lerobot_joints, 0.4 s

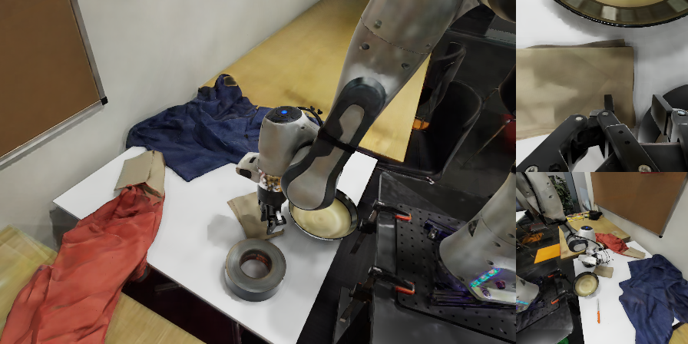R joints 4 32 -2 -136 8 167 -42, 475 12 58, -2 1 -100, -59 81 2, 42. Camera 409 520 731, 15 -71 -69, -95 -29 9
{"j1.pos": 4.4, "j2.pos": 31.9, "j3.pos": -2.0, "j4.pos": -136.5, "j5.pos": 7.8, "j6.pos": 167.2, "j7.pos": -42.4, "grip.pos": 47}

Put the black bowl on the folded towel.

{"j1.pos": -11.6, "j2.pos": 21.0, "j3.pos": 3.6, "j4.pos": -140.8, "j5.pos": 16.6, "j6.pos": 155.3, "j7.pos": -53.5, "grip.pos": 48}
